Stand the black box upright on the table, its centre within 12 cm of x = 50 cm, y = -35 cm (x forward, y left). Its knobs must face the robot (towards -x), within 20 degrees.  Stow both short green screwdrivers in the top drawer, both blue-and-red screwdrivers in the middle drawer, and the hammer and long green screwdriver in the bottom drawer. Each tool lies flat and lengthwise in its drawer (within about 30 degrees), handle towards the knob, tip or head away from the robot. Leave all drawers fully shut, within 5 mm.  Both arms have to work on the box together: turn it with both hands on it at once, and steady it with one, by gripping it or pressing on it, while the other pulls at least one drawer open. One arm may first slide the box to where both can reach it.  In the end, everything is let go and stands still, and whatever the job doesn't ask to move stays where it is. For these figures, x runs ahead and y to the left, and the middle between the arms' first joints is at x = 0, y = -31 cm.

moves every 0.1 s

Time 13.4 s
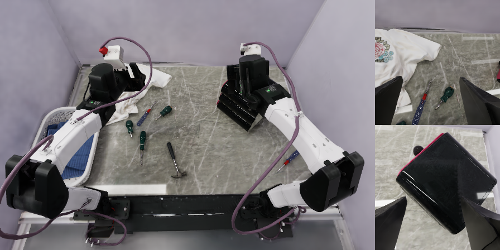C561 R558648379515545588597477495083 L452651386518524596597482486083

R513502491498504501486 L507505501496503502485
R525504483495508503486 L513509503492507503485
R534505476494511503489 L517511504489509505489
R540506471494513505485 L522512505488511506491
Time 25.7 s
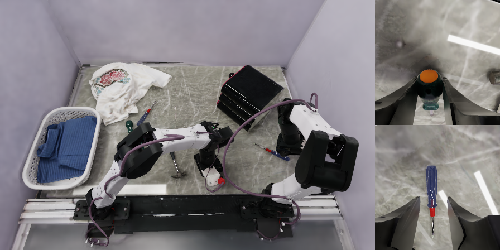C561 R607699329549583474455499411043 L526716316514593467404504472034

R501500498 L496502492498501502523
R501502499 L496500492498501503523
R500502500 L496497492498501503522
R500503501 L495495492498501503500
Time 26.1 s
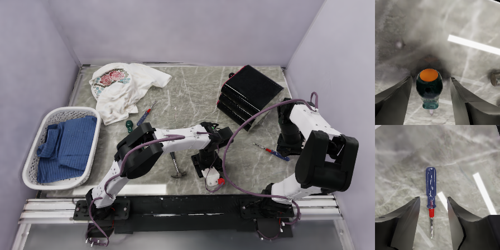C561 R607698329550582473455498411043 L526717316514593467404504472056

R500503501 L495483492498501503500
R500503501 L496475492498501503500
R500503500 L496471492498501503500
R500500502500497499486 L497467493
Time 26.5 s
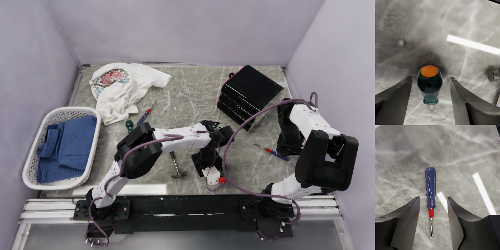C561 R607698329550582473455498411041 L527714316513593466404503472056

R501497504500495498486 L496468492
R501495505499493497489 L495468492
R501494506499493497500 L495469492
R502494506499493497500 L495470492
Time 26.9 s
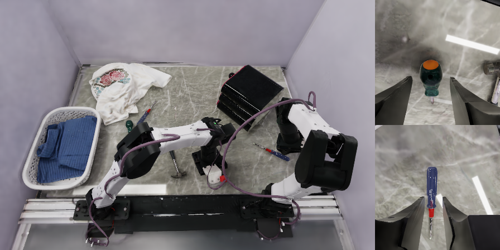C561 R607698329553581474458498409029 L527711316512593466404502472056

R502494506499493497500 L495471492
R502494504499493497500 L496470492
R502494504499493498500 L497469493
R502495504499494498500 L497470493
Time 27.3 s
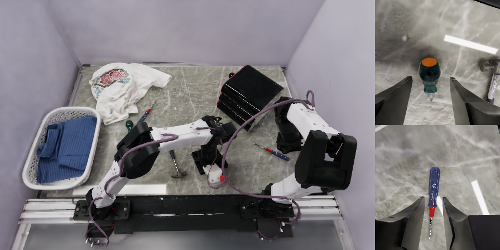C561 R607697330556579476463498407029 L526708316511593465404501472056

R502495504500495499500 L497472493
R502496504500496499500 L497474493
R501496503500497499500 L497476493
R501497503 L498477493
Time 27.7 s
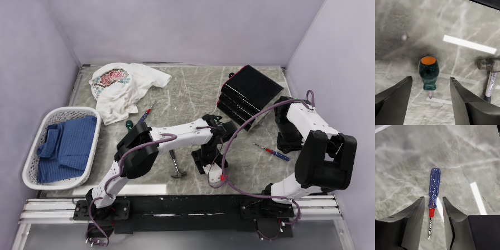C561 R608696331557579476465497406029 L526706316510593465404500472056

R501497503 L498479494
R501498502 L499484494
R501498502 L499493494
R500498502 L499501496
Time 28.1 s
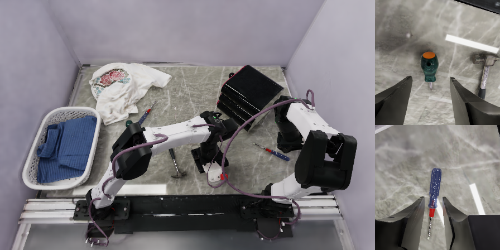C561 R608696331558578477466497406029 L526700315512593466404502473056

L499505498
L500505500
L500505500
L500505500
L500505500
L500505500
L500505500
L500505500
L500505501
L500505501
L500505500
L500505500
L499504500
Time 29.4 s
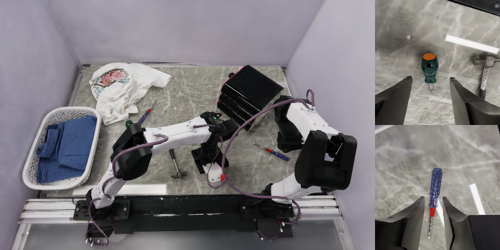C561 R608696331558578477467497406029 L526701314512593465404502473056

L499504500
L499503500
hold
hold
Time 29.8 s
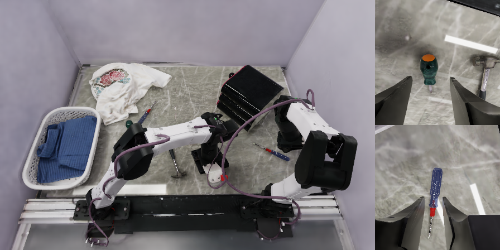C561 R608696331558578477467497406029 L526702314511593465404501473056

hold
hold
R501498505500495498486 L488496510501495500500
R503496511499489495486 L477493519502491500500
R504494514499486493490 L470489526503488500500
